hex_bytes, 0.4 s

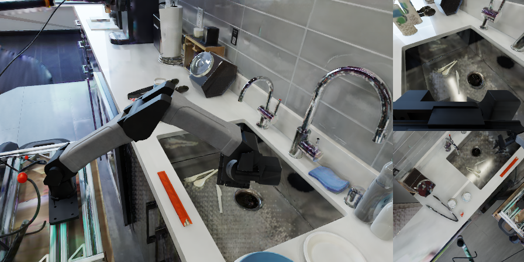R 150 598 616, 4 63 78, 100 3 -7, 43. Camera 611, 4 56 83, 100 -8 0

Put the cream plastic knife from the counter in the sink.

done
